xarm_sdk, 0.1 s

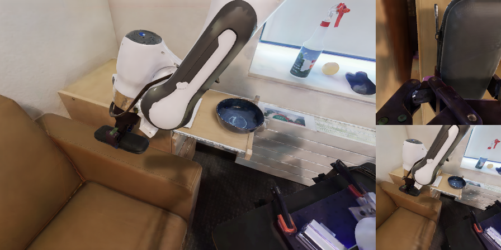R 507 477 33, 11 32 -94, -76 64 13, 55. Camera 83 430 492, 65 -28 -71, -34 -94 5
arm.set_servo_cartesian([506.9, 477.3, 32.5, 172.2, 18.0, -132.5])
arm.set_gripper_position(548)

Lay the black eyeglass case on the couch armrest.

arm.set_servo_cartesian([517.1, 488.3, 4.6, 173.0, 20.0, -131.3])
arm.set_gripper_position(147)
